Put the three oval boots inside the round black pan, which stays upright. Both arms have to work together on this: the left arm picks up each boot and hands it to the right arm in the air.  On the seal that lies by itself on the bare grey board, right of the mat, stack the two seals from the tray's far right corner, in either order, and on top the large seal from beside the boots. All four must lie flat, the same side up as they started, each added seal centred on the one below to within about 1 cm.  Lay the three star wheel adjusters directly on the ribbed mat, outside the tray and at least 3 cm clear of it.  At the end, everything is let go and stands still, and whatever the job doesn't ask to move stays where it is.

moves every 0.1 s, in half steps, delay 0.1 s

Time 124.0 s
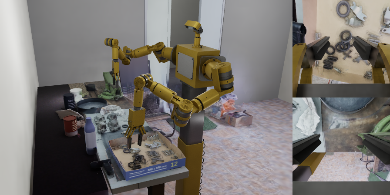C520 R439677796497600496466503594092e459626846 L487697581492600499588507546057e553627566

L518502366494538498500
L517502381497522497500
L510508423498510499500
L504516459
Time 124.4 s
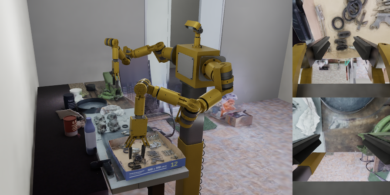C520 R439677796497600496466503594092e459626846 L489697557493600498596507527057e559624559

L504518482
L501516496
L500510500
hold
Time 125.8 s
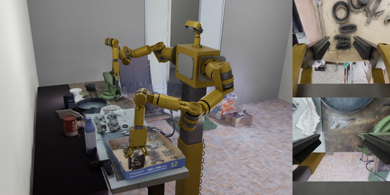C520 R439677796497600496466503594092e459626846 L488710555493600498594507533057e561628559

L502516501
L500508500500500500478
L500502500500500500478
L500500500500500500485
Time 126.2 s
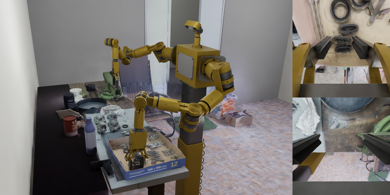C520 R439677796497600496466503594092e459626846 L489712555494600498594507533043e561629559

L500500500500500500492
L500500500500500500492
L500500500500500500492
R501500492500500500460 L502492501
R503500484500500500460 L502484501
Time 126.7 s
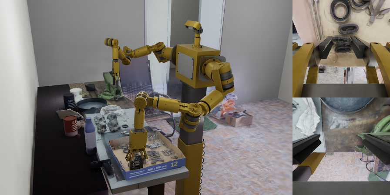C520 R439677796497600496467503594081e459626844 L489712555493600498594507532043e561629559

R512502447498500499463 L500464500
R520502414496500499482e490486452 L502446501
R526500384487496495500e491486448 L495450520
R527498376483496494500 L490462539
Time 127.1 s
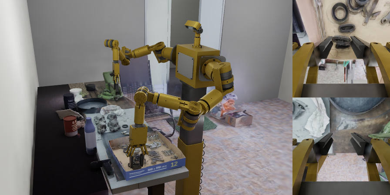C520 R442678780499600492467507594043e458627836 L489704556494600497594507533043e559626560

R532500369478498490500 L483474579
R533502365476498489500 L475480612502500501490
R532502369476498489500 L472482632511502504490
R534502368474496489500e509520450 L470482638519504507490
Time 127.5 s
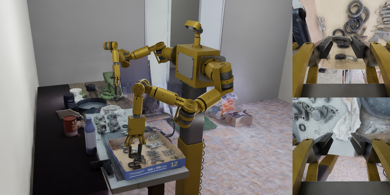C520 R447677752505597475467526591043e459629824 L485699577492600501594507534043e555626564

R534502368474498489500e513520452 L472484639525504507490
R533502372476498489500 L471482640529502508490
R536502370476498489500 L472482639529502508490
R534502368476498489500 L474482639530502506490
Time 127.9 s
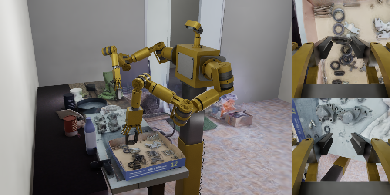C520 R453677724513589457470545584043e462634813 L479695606487597521594505534043e551629570

R536504370476498489500 L476484640530502506490
R536502369476498489500 L476484638529502508490
R536502375477498488500 L476484638529502508490
R535502377477498488500 L476484640530502506490
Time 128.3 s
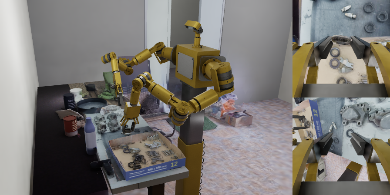C520 R459677696519579442473562574043e467639802 L473691636481589542594504535044e548634576

R528502408482498491500 L476484640530502506490
R523502436486500493500 L477484641528502506490
R512500466492500497500 L481486625526502505490
R508502490 L484488609525502507490
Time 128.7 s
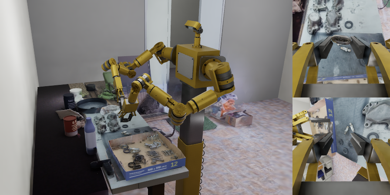C520 R463678681523571434476570567043e472642795 L467686665477577560594501534044e546639584

L492494569516502503490
L499500533508502501490
L500498513
hold
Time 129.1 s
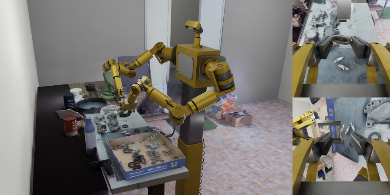C520 R464678681523571434476570567043e472643794 L465686674476571566594500533044e546643588

hold
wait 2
R502506494
R502510488
R507522475
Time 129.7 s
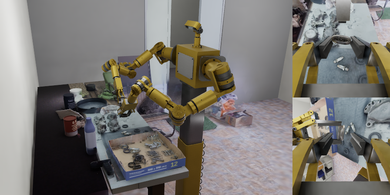C520 R464679680523571434476570567043e473643793 L465686674476571566594500533044e546643588

R513534464
R515532465
R513528471
R509516482
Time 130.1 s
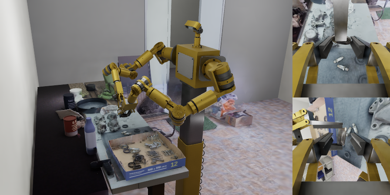C520 R465685673523571433475570567043e475644790 L465686674476571566594500533044e546643588

R507508492
R503502497500500500463
R501502498500500500463
R500502500500500500475
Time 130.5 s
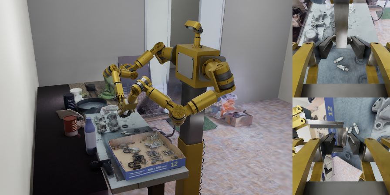C520 R466686672523571434476570567020e476644788 L465686674476571566594500534044e546643588

R500500500500498500487
R500500500500498500487
R500498500500500500487
hold
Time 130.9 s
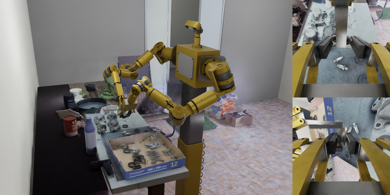C520 R466687672524571434476570567020e476644788 L466686674476571566594500534044e546643588

hold
hold
L500500500500500500517
L500500500500500500517
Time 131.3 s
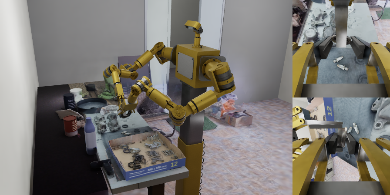C520 R466687672524571434476570567018e476644788 L466686674476571566594500534046e546643588

R500500500500500500488 L499500502500500500514
R500500500500500500488
R500500500500500500488
hold
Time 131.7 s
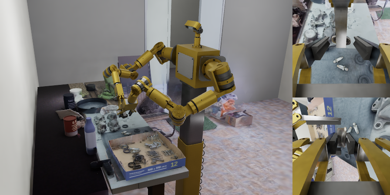C520 R466687672524571434476570567018e476644789 L466686674476571566594500533059e547643587

hold
R495500507 L501502490
R492500516 L502502482
R474500548 L511506445498500499500
R454502581504500501490 L519510411
R434506608512504508490 L521512380489498496500
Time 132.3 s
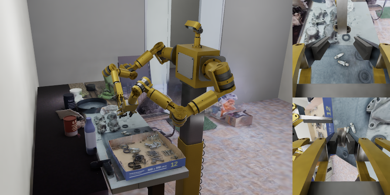C520 R462686681524572435475570567018e473644795 L468686665476571566595501533059e549642583

R425504620517504512490 L526516363479500493500
R423504626520504516490 L525512358473502492500
R423502626522504516490 L523510358467500490500
R423500626522504516490 L523508359467500492500
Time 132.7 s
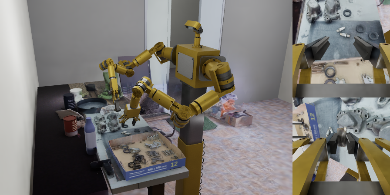C520 R448688707516582445471557577018e466641808 L475691636483584552595500531059e551637574

R423498626522504516490 L524508360467502492500
R425498626522504516490 L526510361467502490500
R424498624522504516490 L526510363467502490500
R425500626522504516490 L526510363467502490500
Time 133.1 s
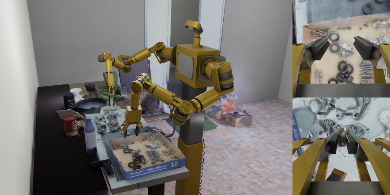C520 R433688733505591460466539586018e461635820 L481694606490595529596501528059e551629569

R427498627522504516490 L526510363467502490500
R427498627522504514490 L527510363469502491500
R428498625522504514490 L527510363469502491500
R429498623522504516490 L525510382479500493500
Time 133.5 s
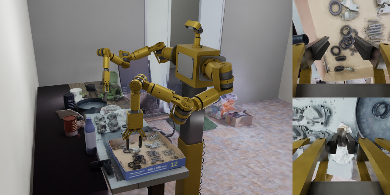C520 R418688760493597476464520591018e459629831 L487696576498600505597501525059e552624566

R430500626522504516490 L522510402489498496500
R440520608521504514490 L513516439
R451538591517504512490 L508522473
R472544556511502506490 L503518491
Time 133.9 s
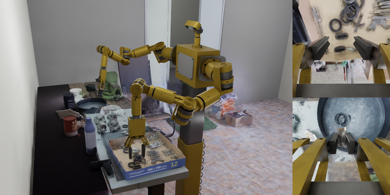C520 R405691782482598490465503594018e459627839 L490699562500600500597500526059e554623563

R490546528506500502490 L503514497
R499528510 L503508499
R503512503 L500502500
hold
